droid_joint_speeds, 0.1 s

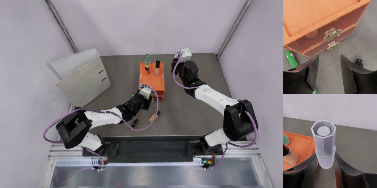R joints 23 85 56 22 13 1, 454 -154 249, 97 18 -15, 18 -98 0, 30. L joints -53 83 37 19 -19 -9, 281 21 117, 76 -47 -44, -53 -85 0, 41. Camera -155 30 924, 51 3 -86, -1 -100 -4

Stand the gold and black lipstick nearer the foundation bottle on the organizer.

[0.00, 0.00, 0.00, 0.00, 0.00, 0.00, 1.00, -0.04, -0.06, 0.02, -0.16, -0.02, -0.03, 0.51]
